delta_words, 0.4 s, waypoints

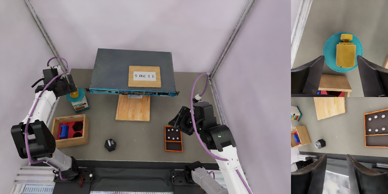R 154 686 323, -35 71 62, 82 55 -16, 42. L -429 772 574, -12 70 71, 94 -14 30, 70. Camera 964, 2 82 57, 100 -3 0

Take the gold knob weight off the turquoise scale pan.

R right 0 open 1 L right 11 down 11 near 2 cw 3 tipright 7 open 1
